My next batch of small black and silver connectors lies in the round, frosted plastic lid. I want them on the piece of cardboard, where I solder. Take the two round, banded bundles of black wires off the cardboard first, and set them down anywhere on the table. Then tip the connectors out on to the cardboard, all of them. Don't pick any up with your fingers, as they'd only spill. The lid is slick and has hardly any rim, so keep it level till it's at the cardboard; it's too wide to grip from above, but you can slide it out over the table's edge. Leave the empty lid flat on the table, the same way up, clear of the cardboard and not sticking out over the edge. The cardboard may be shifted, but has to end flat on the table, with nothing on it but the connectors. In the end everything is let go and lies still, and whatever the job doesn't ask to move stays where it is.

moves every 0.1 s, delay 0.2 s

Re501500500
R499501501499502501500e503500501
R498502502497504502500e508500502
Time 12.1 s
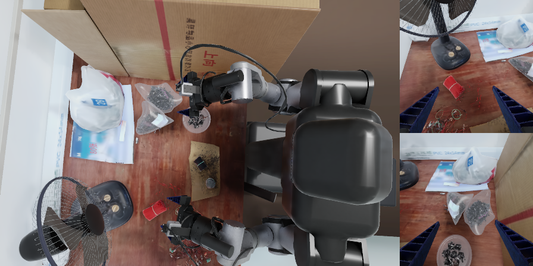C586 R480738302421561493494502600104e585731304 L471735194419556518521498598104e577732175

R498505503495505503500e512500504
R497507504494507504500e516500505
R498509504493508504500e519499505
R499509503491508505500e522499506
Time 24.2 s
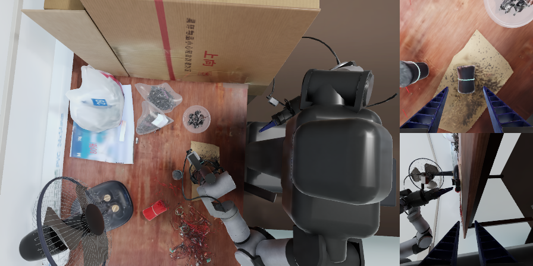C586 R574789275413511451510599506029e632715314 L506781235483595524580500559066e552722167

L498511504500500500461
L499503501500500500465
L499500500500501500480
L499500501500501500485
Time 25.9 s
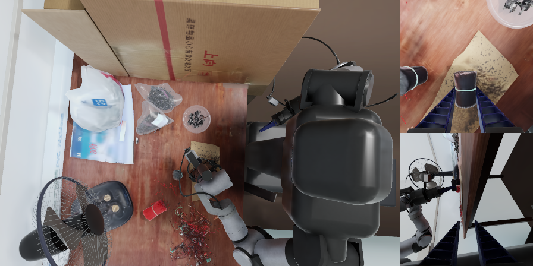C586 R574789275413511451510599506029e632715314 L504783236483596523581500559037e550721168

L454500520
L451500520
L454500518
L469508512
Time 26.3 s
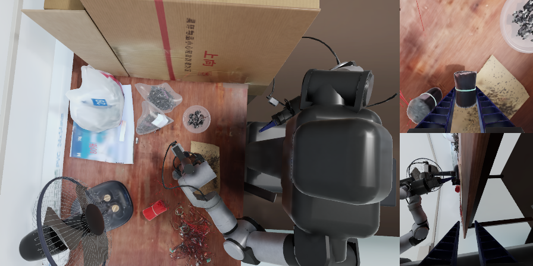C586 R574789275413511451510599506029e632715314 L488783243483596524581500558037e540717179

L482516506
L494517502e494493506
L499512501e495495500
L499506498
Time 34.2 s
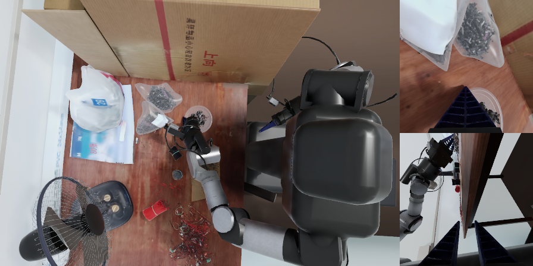C586 R574789275413511451510599506029e632715314 L485791292465569564542451576000e531707195

L533499506501513499500
L536499504500517500500
L540500504500519499500
L536500499499516499500
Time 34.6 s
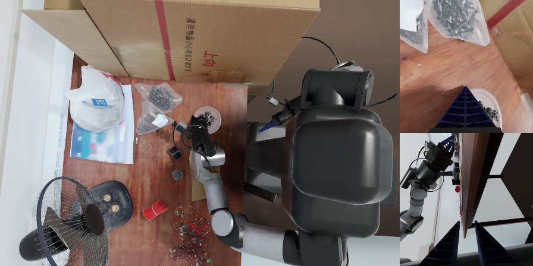C586 R574789275413511451510599506029e632715314 L497791294476568569553449568000e529706192

L533500495498513500500
L527500492499508499500
L522499490500503499500
L515500491e507514480
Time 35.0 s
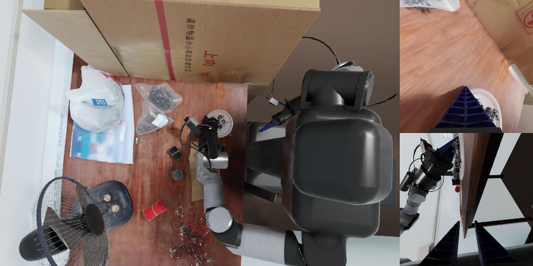C586 R574789275413511451510599506029e632715314 L512791293492569572565449556000e525699192

L513499496
L506499498
hold
hold
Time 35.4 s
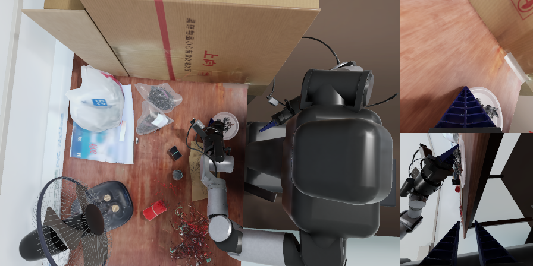C586 R574789275413511451510599506029e632715314 L518791290494570572566449555000e527702186

hold
L504499500500500499500
L508500501500502499500
L514500497
L517500492499501500500
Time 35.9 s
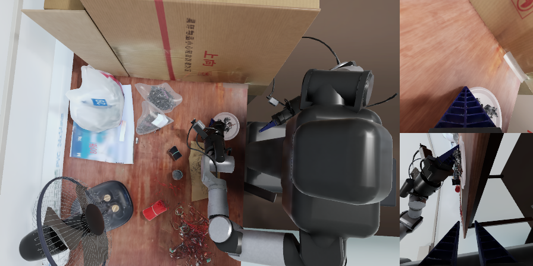C586 R574789275413511451510599506029e632715314 L519791290494570572566449555000e527703185

L522500489
L523499488500500498500
L524499487
L522499488499500498500
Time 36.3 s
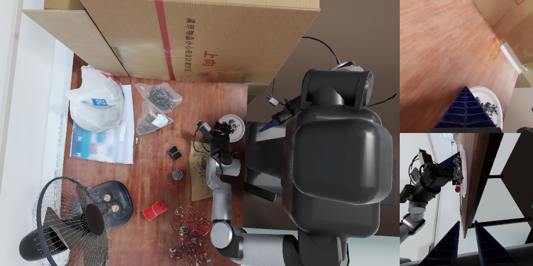C586 R574789275413511451510599506029e632715314 L526791287496570571567449555000e530706181

L519500490
L515500492
L509500495
L506499497
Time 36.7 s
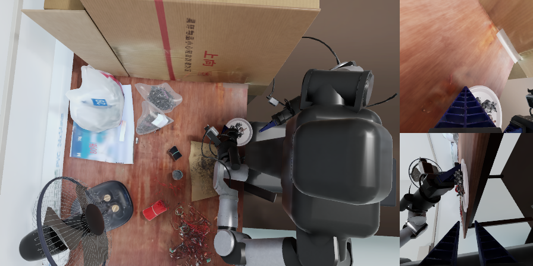C586 R574789275413511451510599506029e632715314 L534791282497571570566448555000e533709174

L502499499
hold
hold
hold
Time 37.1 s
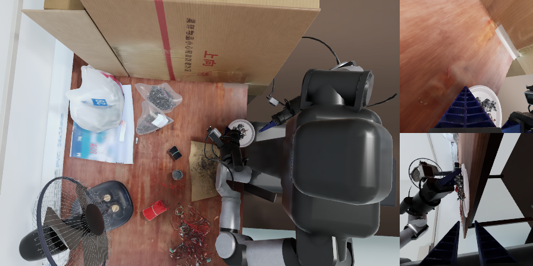C586 R574789275413511451510599506029e632715314 L536791281497571570565448555000e534710173

R493500501499500501500 L492492504
R487500502499500503500 L484485507500499500500
R483500502498500504494 L473474499498497503500
R484501502498500503494 L469467488495494504500
R484501499499500503489 L466464481494493505500
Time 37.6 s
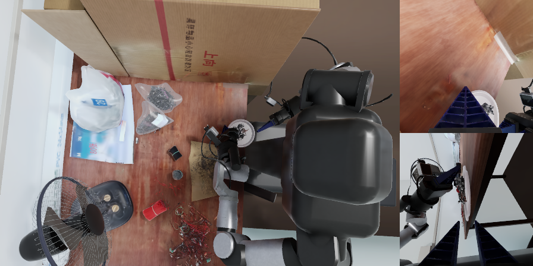C586 R570789275413508451507600504028e629717314 L532787282496572569565449557000e532707173

R485500496499500503492 L465465479495494506500
R491499497499500502491 L462471472494493506514
R497500500500500500494 L461475467494493506508
R500500501500500500494 L460480464494493507508
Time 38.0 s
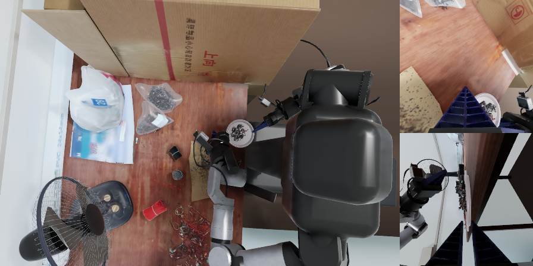C586 R564789274413504451503600502016e625721313 L517774272484577562561459568002e527698167

L459484462493492507500
L459486460493492506509
L459486460494492506507
R499500500500500500494 L458486460494493506510
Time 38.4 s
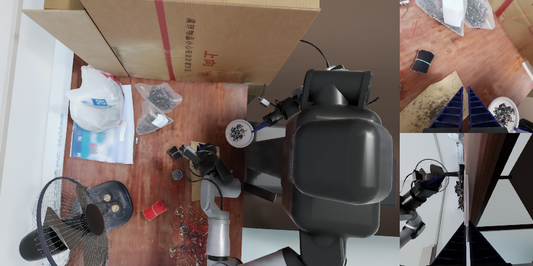C586 R564789274413504451503600502007e624721312 L500766256470581551556472578012e525688159

R499500500500500500494 L459486460493493506507
R499494500499500501495 L457486459493492506510
R499488500498500503495 L458487459493492506507
R500483500499500502495 L458487460493492506510
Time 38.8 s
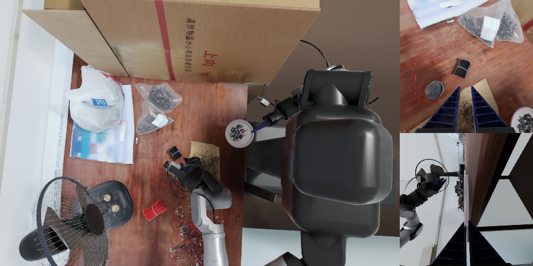C586 R564788274413503450502600501007e625720313 L484761239458582539549484586025e525680152

R500479500499500501495 L460487461494492506507
R500480500e515484514 L467489469495494505506
R499484500e511487512 L475492476496496504500
R501491497 L488495489498498502500
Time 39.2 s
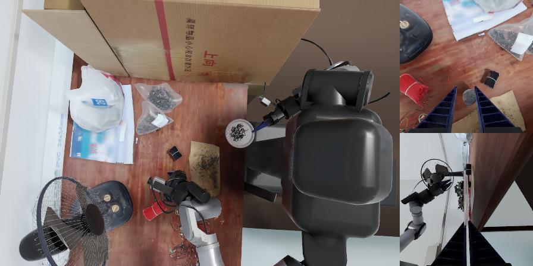C586 R563781274413500451500600500007e629717315 L467756223448581526540496592036e526674149

R502497498 L496498496
hold
hold
hold
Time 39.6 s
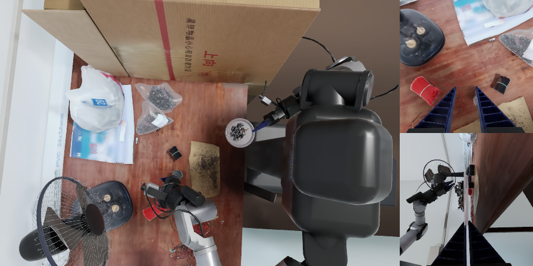C586 R563778274413499451499600499007e632714318 L463755218445581522537500593038e526673148

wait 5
R496496499
R493492498
R488487497500498501495
R483484496500497501495
R476485490500496501495
R471488484500496501495
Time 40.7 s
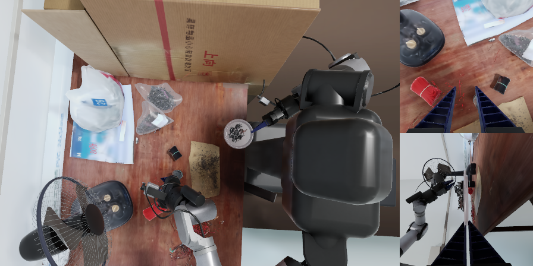C586 R560775272414500449500600500006e633712320 L463754218445581522537500593038e526673148

R468493479500496501495
R468496477500496501495
R470498474499496501495
R472498471499495501495
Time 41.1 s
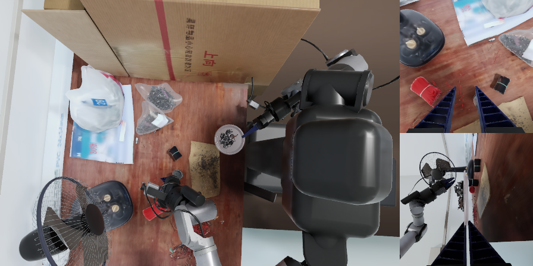C586 R548772266417501444500600500006e630712323 L463754218445581522537500593038e526673148

R476498469500495501495
R478497469500496501495
R483498472499497500495
R485498476499497501495
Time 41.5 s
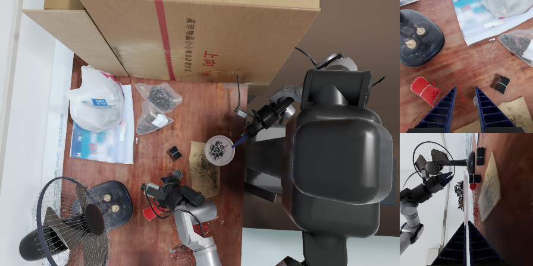C586 R538772254421500438500600500006e624717322 L463754218445581522537500593038e526673148

R489499482
R492500487500498500495
R494505491505499495495
R492507493509500490495
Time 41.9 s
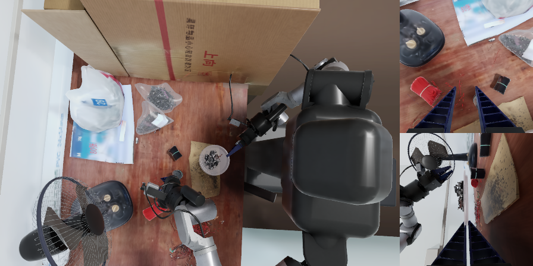C586 R533772245424500436500600500006e620721320 L463754218445581522537500593038e526673148

R493507494510500488495
R494508494510500488495
R498507497509500489495
R502506500508499491495
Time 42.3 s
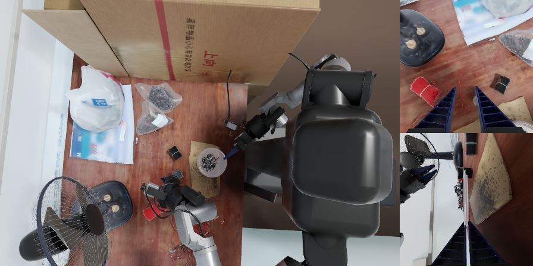C586 R530777242425520437515598513006e620719323 L463754218445581522537500593038e526673148

R507502506504499495495
R512497510
R515498513
R514499514501501500495
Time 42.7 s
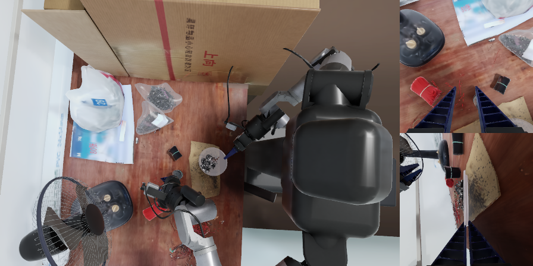C586 R532779243429534439526594522006e620716327 L463754218445581522537500593038e526673148

R513499513
R514498513
R514497514
R514497514
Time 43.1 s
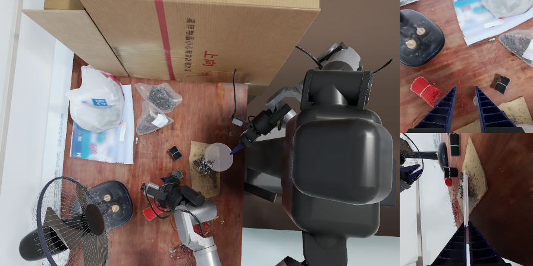C586 R538779248429535439527594523006e625712329 L463754218445581522537500593038e526673148

R515493514499500501495
R516489515498500502495
R509493509
R501498503
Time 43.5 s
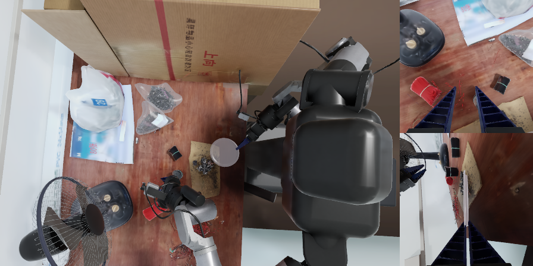C586 R545776254429533439525594522006e630707332 L463754218445581522537500593038e526673148

R498499501
R498499501
R498499501
R498500501
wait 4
R506501508499504502495
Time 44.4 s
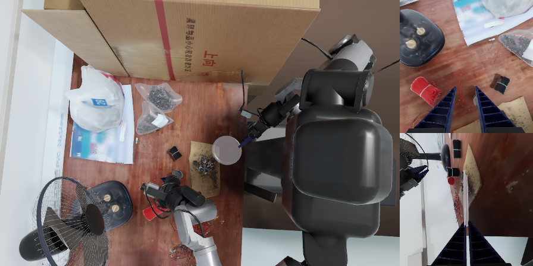C586 R547775256428533439525595521006e632704332 L463754218445581522537500593038e526673148

R512502517498507503495
R522507529498511503495
R525507536497514505495
R528511537496515504495
R527512536496515505495
